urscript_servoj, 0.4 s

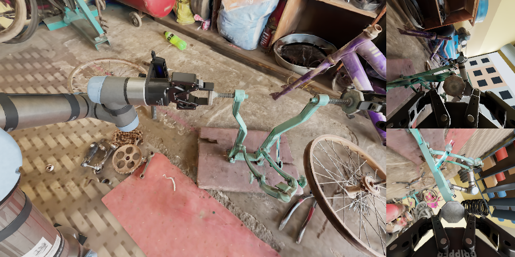R joints -86 -128 -51 -182 169 26, 593 -278 407, -26 97 0, -86 -23 46, 61. L joints -88 -108 -115 41 13 -76, 498 76 407, 27 -96 0, -21 -6 98, 69. Camera 152 4 751, 54 19 -82, 33 -94 -1
servoj([-1.4999, -2.2374, -0.8916, -3.1761, 2.9559, 0.4465]) # right
rq_move(76) # right
servoj([-1.5318, -1.8776, -2.0076, 0.7147, 0.2275, -1.3274]) # left
rq_move(53) # left

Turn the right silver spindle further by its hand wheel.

servoj([-1.4994, -2.2487, -0.8823, -3.2116, 2.9508, -0.1268]) # right
rq_move(33) # right
servoj([-1.5303, -1.8780, -2.0024, 0.6949, 0.2169, -2.3402]) # left
